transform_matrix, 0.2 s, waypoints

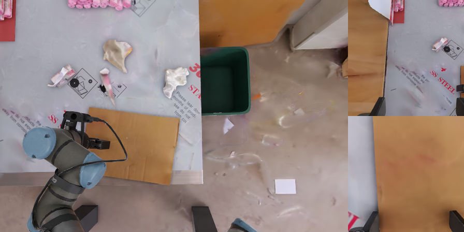R 413 109 469, -2 -8 -100, -13 -99 8, 87. L 377 377 875, 47 1 -88, 2 -100 0, 88. Camera 448 -206 1320, 7 3 -100, 0 -100 -3
right matrix: 0.991 -0.134 -0.018 0.413 -0.135 -0.988 -0.080 0.109 -0.007 0.082 -0.997 0.469; gripper: 0.087
left matrix: 0.882 0.022 0.471 0.377 0.021 -1.000 0.009 0.377 0.471 0.002 -0.882 0.875; gripper: 0.088

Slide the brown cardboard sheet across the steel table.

right matrix: 0.995 -0.102 -0.015 0.401 -0.103 -0.991 -0.084 0.080 -0.006 0.085 -0.996 0.470; gripper: 0.088
